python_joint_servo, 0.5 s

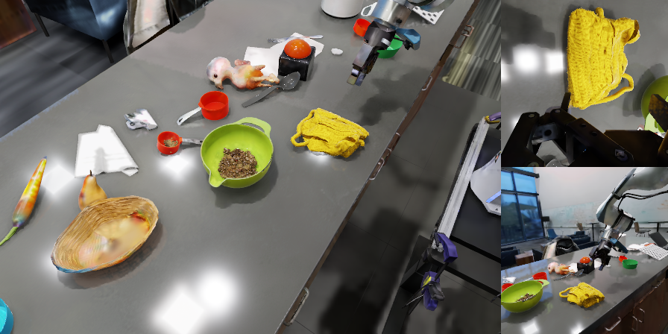R joints 4 -6 -14 -141 44 125 -37, 463 45 135, 6 58 -81, 2 81 58, 89. Camera 292 832 743, 33 -51 -80, -84 -55 0
arm.servo_j([0.073, -0.103, -0.241, -2.460, 0.770, 2.173, -0.649])
arm.gripper.move(0.089)

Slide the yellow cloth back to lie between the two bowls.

arm.servo_j([0.065, -0.103, -0.242, -2.454, 0.734, 2.141, -0.598])
